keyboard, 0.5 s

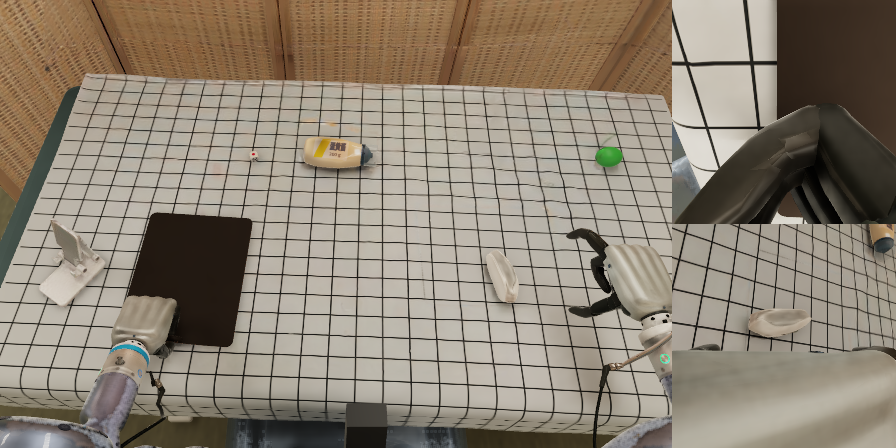R 378 725 335, -61 72 33, -1 -43 90, 104, tips -21 72 137, -29 161 139, -36 80 97, -44 81 71, -62 81 66. L -285 866 272, 17 98 -4, 5 3 100, 8, tips -2 100 111, 18 111 141, 22 76 85, 36 79 70, 53 80 66. Camera 871, 0 86 51, 100 0 0

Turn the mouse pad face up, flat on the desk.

L> d2 r34 w14 k14 j1 x8
